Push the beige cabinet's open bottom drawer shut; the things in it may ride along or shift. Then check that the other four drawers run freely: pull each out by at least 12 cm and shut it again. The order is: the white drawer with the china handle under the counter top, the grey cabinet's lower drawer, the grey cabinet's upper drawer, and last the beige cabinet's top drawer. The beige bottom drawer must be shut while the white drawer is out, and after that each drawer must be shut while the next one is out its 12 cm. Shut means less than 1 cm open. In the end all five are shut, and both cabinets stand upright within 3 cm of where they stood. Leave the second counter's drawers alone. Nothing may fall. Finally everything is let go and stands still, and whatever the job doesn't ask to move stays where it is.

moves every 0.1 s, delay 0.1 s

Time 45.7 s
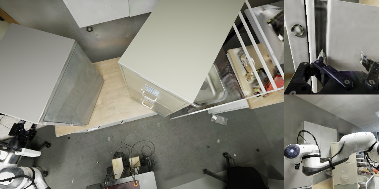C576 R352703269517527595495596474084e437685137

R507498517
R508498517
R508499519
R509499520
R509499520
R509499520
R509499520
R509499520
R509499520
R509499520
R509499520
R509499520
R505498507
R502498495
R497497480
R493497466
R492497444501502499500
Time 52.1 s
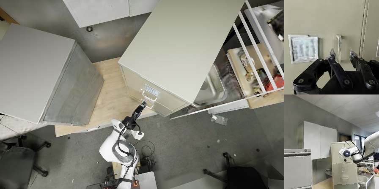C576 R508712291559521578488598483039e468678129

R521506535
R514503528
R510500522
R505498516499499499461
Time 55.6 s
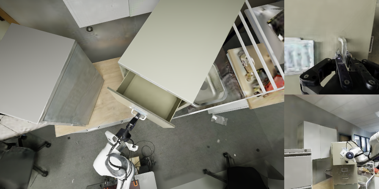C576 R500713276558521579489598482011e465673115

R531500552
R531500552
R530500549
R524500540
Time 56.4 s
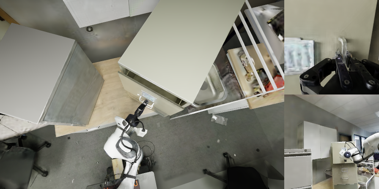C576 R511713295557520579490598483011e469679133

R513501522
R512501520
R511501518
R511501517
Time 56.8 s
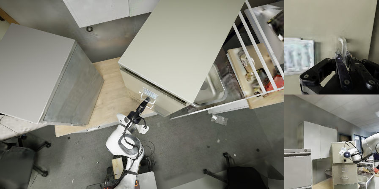C576 R512713298557520579490598483011e470680135

R510501516
R510501516
R509501515
R509501515
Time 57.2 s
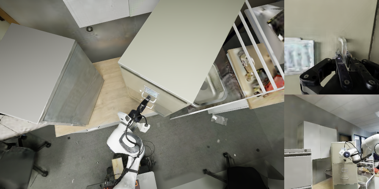C576 R514713300557520579490598483011e470682137

R509501514
R509501514
R508501512
R507501511
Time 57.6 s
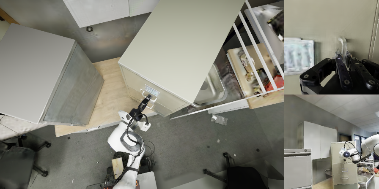C576 R514713301558520579490598483011e471682139

R506501510
R506501510
R506501510
R506501510
R506501510
R506501510
R504500506499501500528
R501500501499501500528
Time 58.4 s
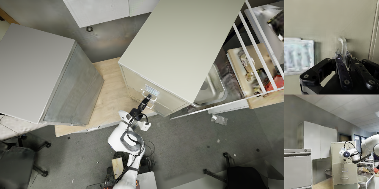C576 R514713301558520579490598483012e471682139

R492497489499501500527
R481493476499501500518
R466488455499501500540
R454484435499501500540
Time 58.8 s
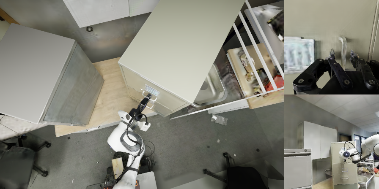C576 R511712300556520580490598483040e469681135

R455484430499502500540
R462486431499503500535
R478494447499504500525
R491502463498504501516
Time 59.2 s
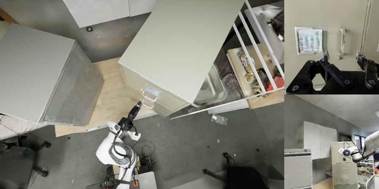C576 R498706286555519581491598483076e466675123

R499507476498504501507
R502508484498504501500
R502506488499504501500
R502504489499504501500
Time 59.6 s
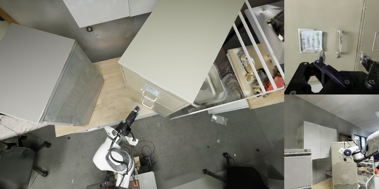C576 R498707282556520580491598483083e465674118

R500502490499503501500
R499500493
R500499495
R501499498
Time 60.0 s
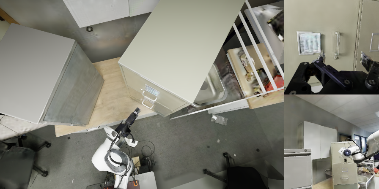C576 R498707280558521579489598483083e465674116

hold
hold
hold
R499500502
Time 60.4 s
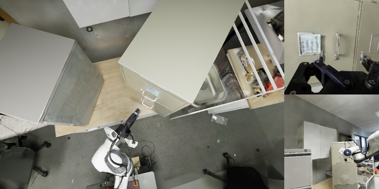C576 R499707279559521578489598482083e465673116

R499500502
R500500502
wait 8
R500500502
hold
hold
hold
hold
hold
hold
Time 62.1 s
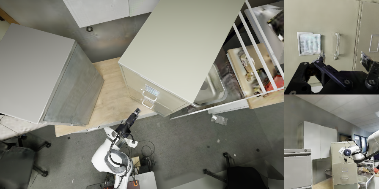C576 R498707279558521578490598482083e465674116

hold
hold
hold
hold
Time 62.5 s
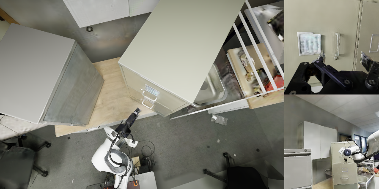C576 R498707279558521578490598482083e465674116

done
